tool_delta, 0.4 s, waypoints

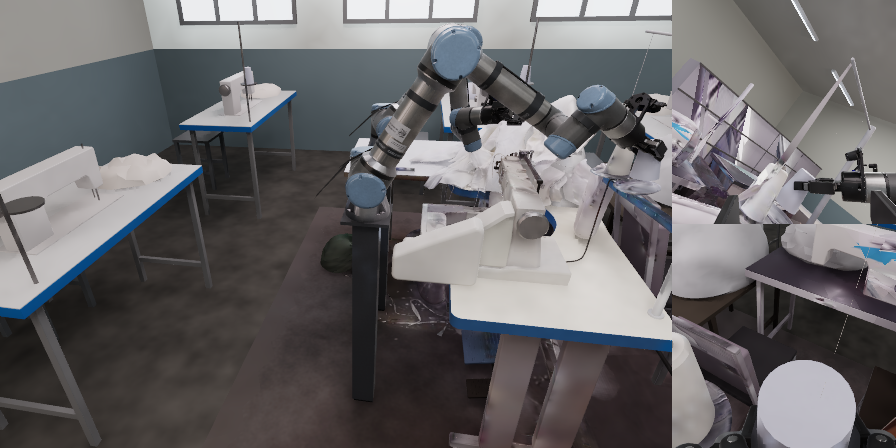R 888 431 1168, 79 57 22, 32 -9 -94, 57. L 699 410 1597, 63 -25 -74, -69 -61 -38, 87. Camera 812, -1 48 88, 100 2 0

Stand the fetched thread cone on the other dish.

R492499505500500500460 L500500500501499500501
